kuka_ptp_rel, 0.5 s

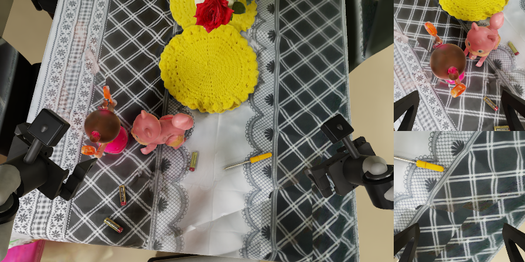R joints -9 50 0 -128 74 89 19, 469 -240 150, 31 15 -94, 43 -90 0, 89. L joints -2 64 18 -132 37 60 -44, 532 271 236, 51 -43 -74, -68 -74 -4, 89. Torso joints 616. Base. Camera 379 89 804, 28 -8 -96, -11 -99 5

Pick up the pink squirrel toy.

R: GRIP(89.1)
SET_base({forward 20.5, left -8.8, turn_left 0.15})
